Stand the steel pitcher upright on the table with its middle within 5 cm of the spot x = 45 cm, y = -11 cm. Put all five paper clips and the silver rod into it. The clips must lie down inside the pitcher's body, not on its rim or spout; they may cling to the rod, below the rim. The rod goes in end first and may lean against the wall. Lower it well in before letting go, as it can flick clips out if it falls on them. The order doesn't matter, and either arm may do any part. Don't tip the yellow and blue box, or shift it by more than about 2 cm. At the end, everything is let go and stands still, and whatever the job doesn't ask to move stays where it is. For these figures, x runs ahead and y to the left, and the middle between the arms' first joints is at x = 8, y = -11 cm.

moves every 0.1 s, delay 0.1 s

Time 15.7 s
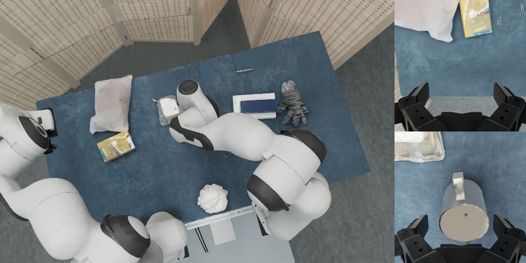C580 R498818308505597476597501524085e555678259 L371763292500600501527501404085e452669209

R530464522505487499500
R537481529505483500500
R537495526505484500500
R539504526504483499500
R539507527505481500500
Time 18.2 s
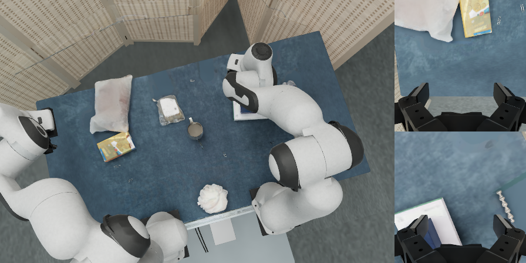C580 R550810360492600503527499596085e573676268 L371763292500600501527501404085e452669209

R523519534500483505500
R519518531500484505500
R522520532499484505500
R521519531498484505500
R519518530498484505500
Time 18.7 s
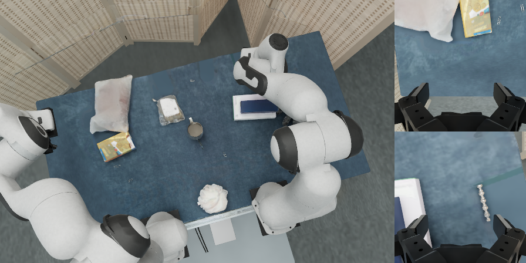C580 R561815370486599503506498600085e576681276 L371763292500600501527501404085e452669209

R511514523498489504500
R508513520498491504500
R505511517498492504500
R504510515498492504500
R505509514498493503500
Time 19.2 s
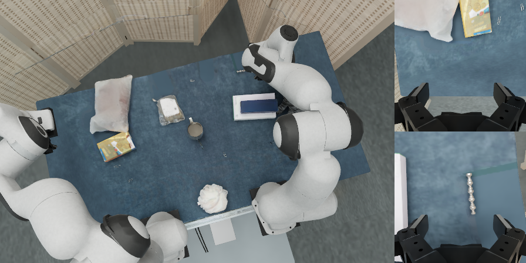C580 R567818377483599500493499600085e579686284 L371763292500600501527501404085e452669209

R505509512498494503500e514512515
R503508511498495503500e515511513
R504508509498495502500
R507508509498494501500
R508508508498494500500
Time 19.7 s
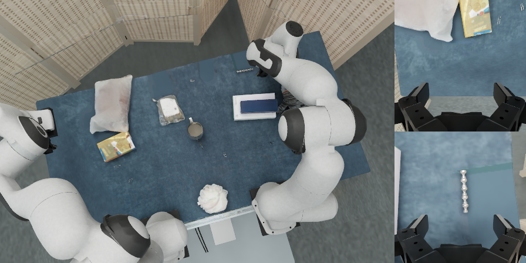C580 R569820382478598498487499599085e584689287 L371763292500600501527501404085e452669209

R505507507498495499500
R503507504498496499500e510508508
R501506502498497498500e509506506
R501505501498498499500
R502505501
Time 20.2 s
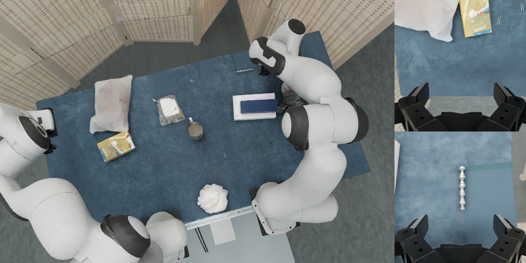C580 R570820383477597497482498598085e586690289 L371763292500600501527501404085e452669209

R502505501
R500505501
R499504501
R499502501
hold
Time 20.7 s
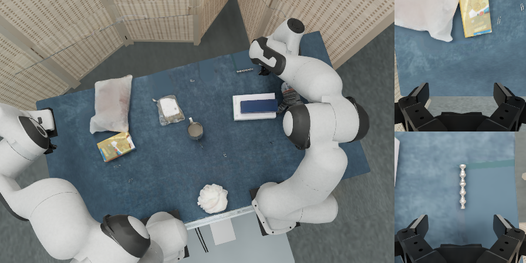C580 R571822383478597496482500598085e587691290 L371763292500600501527501404085e452669209

hold
R501498499
R501498499
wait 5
R492506498500500500467
R485512498500500500467
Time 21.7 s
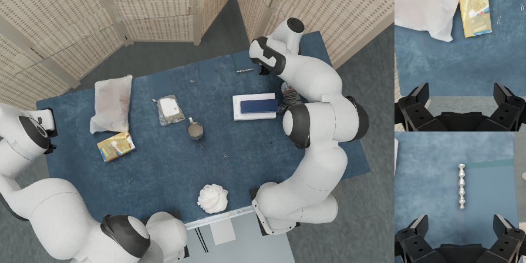C580 R571822384478597496482500598084e587692291 L371763292500600501527501404085e452669209

R483514498500500500468
R484519499501500499483
R487521500e503510509
R489521501e505511510
R491517501
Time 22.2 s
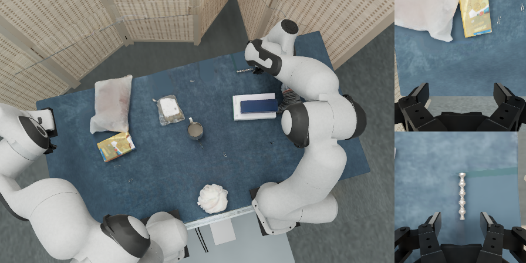C580 R566824383478597495481501598052e587693292 L371763292500600501527501404085e452669209

R496515501
R500514501
R501513502
R500513502
R499513502e510508506
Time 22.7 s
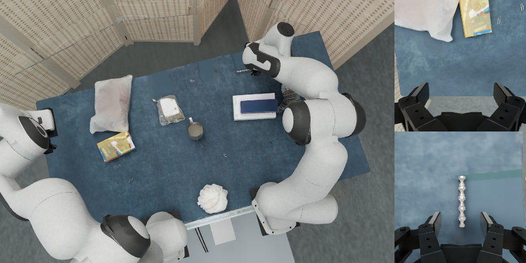C580 R565829383479598495482501598052e588695294 L371763292500600501527501404085e452669209

R499513502e511508506
R499513502
R499511502
R499509502
R498507503
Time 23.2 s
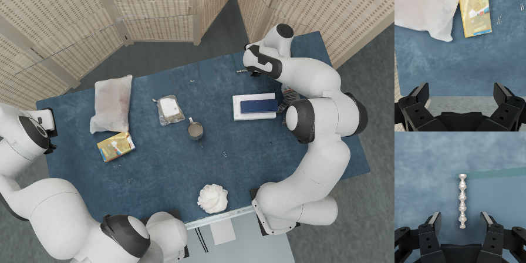C580 R565831382479598495482501598052e591697295 L371763292500600501527501404085e452669209

R498506503
R498505502
R499504501
R500503500
hold
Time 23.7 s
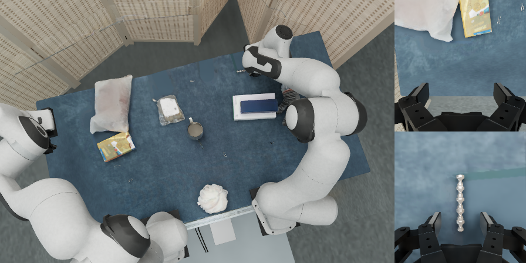C580 R564833383479598496482500598052e591698295 L371763292500600501527501404085e452669209

hold
hold
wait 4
R500499500500500500460
R500499500500500500460
R500499500500500500460
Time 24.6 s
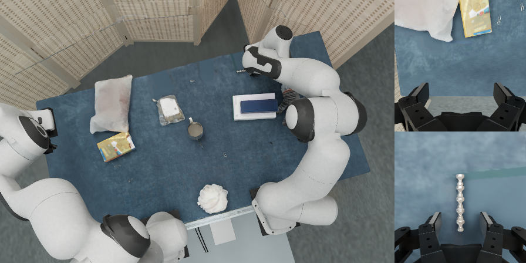C580 R564833383479598496482500598043e591698296 L371763292500600501527501404085e452669209

R500499500500500500464
R500499500500500500480
R500499500500500500488
R500499500500500500489
R500499500500500500489
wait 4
R500491500500500497490
R501483500501500494490
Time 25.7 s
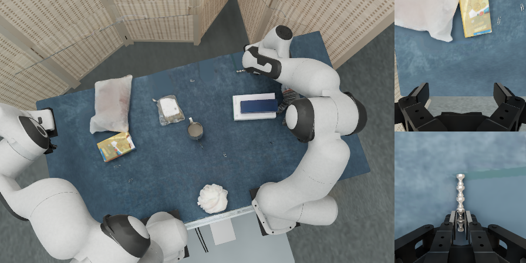C580 R564833383479598496482500598011e590698295 L371763292500600501527501404085e452669209

R491473497501501491490
R482465493501501488490
R468469487501501489490
R459477482500501491490
R456485479500502493490
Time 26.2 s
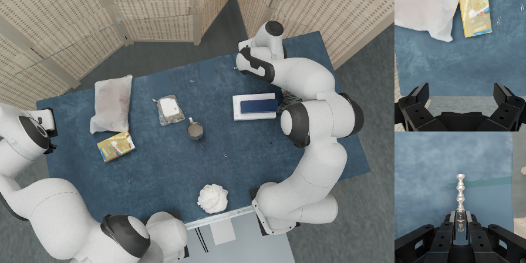C580 R558825384488599499484499599011e585694292 L371763292500600501527501404085e452669209

R472493481499501495490
R475496483499502495490
R474496484499502495490
R468495483500502495490
R474494485500501496490
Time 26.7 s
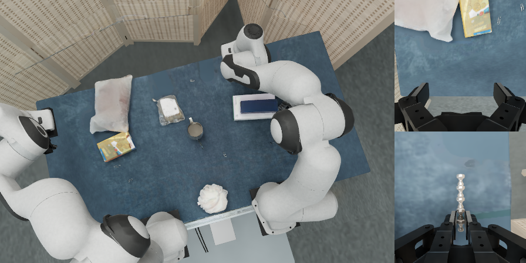C580 R543822380492600500486499599011e578691289 L371763292500600501527501404085e452669209

R471493485500501496490
R470492485500502495490
R468492485499502495490
R474493487499502496490
R476493489499501496490
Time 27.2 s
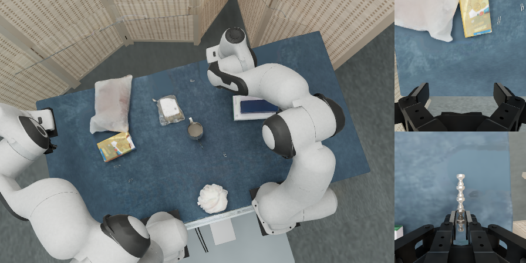C580 R531821376495600500488499599011e572691288 L371763292500600501527501404085e452669209

R481493492500501496490
R484494494500501496490
R486495495500501496490
R488495495500501496490
R491496496499501497490
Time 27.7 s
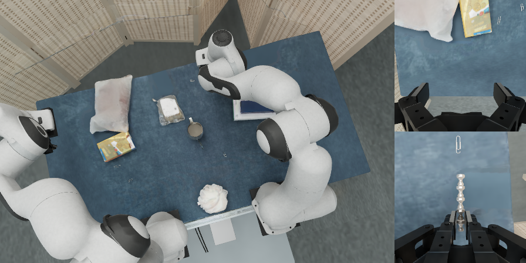C580 R521820373497600500490499599011e568691287 L371763292500600501527501404085e452669209

R492496496e495500499
R493497497
R492497497
R491498497500500498490
R493499497
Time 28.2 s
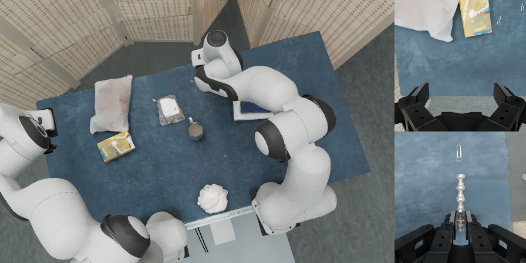C580 R518819372499600501491499600011e566691286 L371763292500600501527501404085e452669209

R495500497
R497500498
R499500498
hold
hold
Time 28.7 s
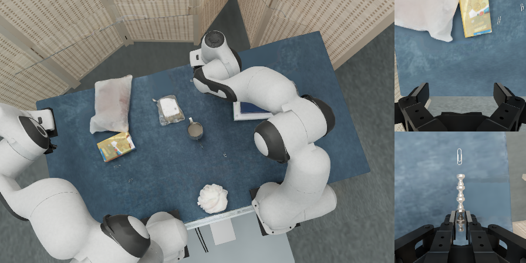C580 R516818372499600501491499600011e566691286 L371763292500600501527501404085e452669209

hold
hold
hold
hold
hold
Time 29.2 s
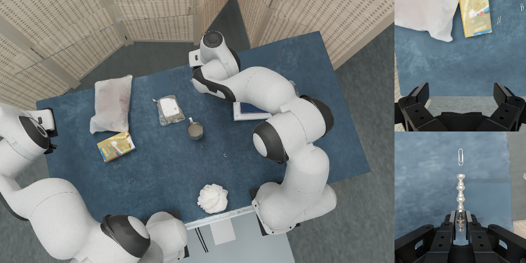C580 R516818371500600500490500600011e565691286 L371763292500600501527501404085e452669209

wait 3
R492502499
R486505498
R478508498
R474512498
R478513500
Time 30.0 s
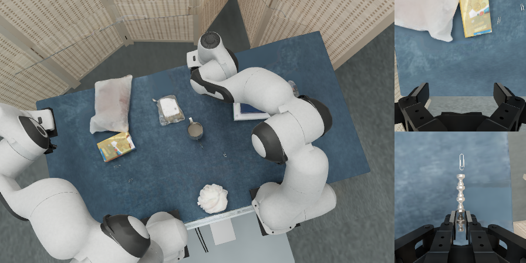C580 R513818370500600501490499600011e564691286 L371763292500600501527501404085e452669209

R484516502
R489517503
R494517505
R496517505
R497515505
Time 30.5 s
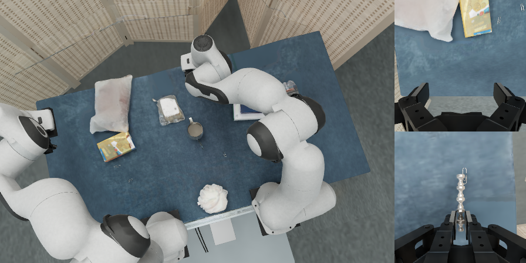C580 R508822369501600500490500600011e561693287 L371763292500600501527501404085e452669209

R497514505
R497513506
R496513506
R496513506
R496513505
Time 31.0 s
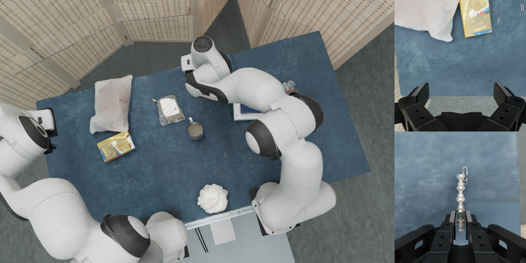C580 R508825369501600499490501600011e561695289 L371763292500600501527501404085e452669209

R496511505
R496509505
R496507505
R496506505
R497505504
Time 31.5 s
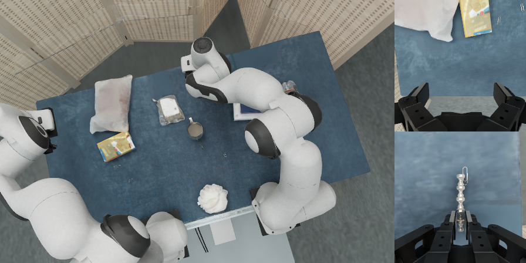C580 R508827369501600499490501600011e560696289 L371763292500600501527501404085e452669209

R498504503
R499502502
hold
hold
hold
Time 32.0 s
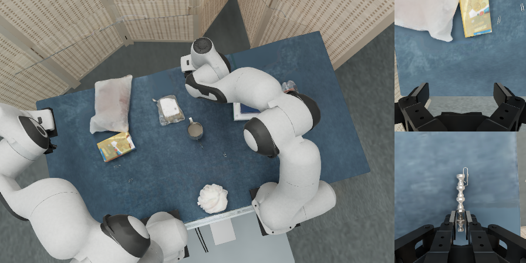C580 R507829370500600500490500600011e560697290 L371763292500600501527501404085e452669209

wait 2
R500497499
R500495499
R500487499
R501480499
R512474490498500499490
R523469479
R528470475497500499490
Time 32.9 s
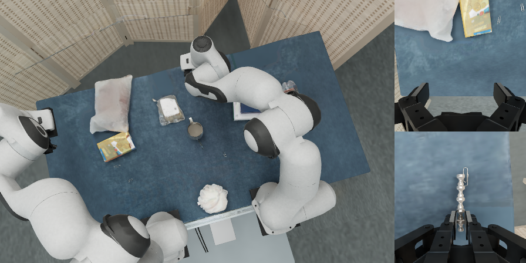C580 R507826372500600501490499600011e560697290 L371763292500600501527501404085e452669209

R536472467496500500490
R542474461496500501490
R545476456495499501490
R534481462495498502490
R532481461495498503490
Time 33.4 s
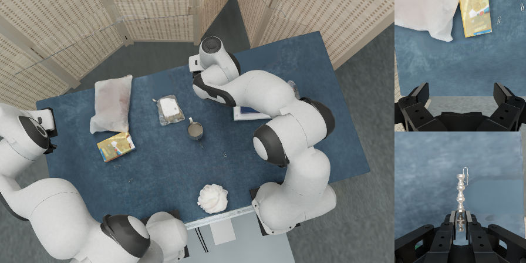C580 R519819365503600500492500600011e565688283 L371763292500600501527501404085e452669209

R532481460495498504490
R536480458495498504490
R529483464496499504490
R531482463497499503490
R531481461497499503490
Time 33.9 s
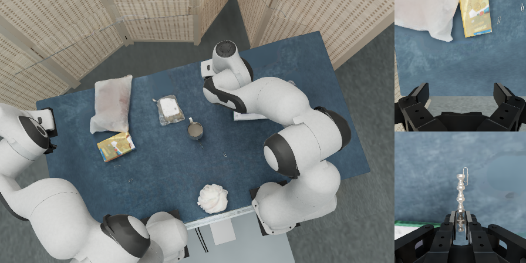C580 R530814357503600496492504600011e571681275 L371763292500600501527501404085e452669209

R535481458496498504490
R528484464497498504490
R531484463497498503490
R533484461496498503490
R536484457496498503490
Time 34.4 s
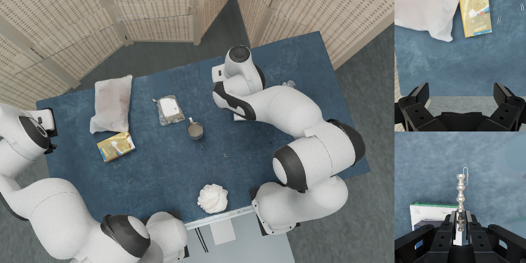C580 R540810349503600494492506600011e575675266 L371763292500600501527501404085e452669209

R529487463496499503490
R532487462497499503490
R534487460496499503490
R539488456496499503490
R531489463496499503490
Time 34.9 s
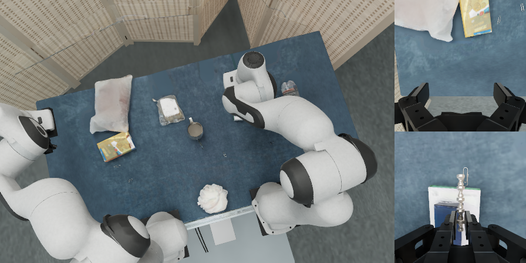C580 R551807340502600492492508599011e578672257 L371763292500600501527501404085e452669209

R532491461497499503490
R533493460497499503490
R537495456496498503490
R529495462496499503490
R530499462497499504490
